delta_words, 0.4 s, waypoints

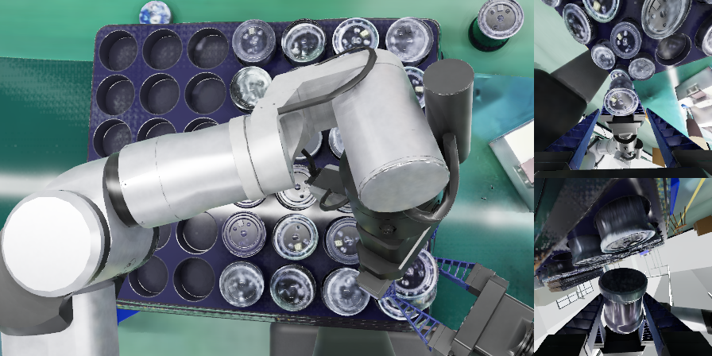R 84 689 -91, -82 32 47, -55 -29 -78, 63. L 79 630 -61, 14 89 -44, 58 28 77, 87. Camera 901, -16 98 7, 99 16 0

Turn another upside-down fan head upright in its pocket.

R right 0 close 12 L right 1 down 5 near 3 tipaway 0 open 1
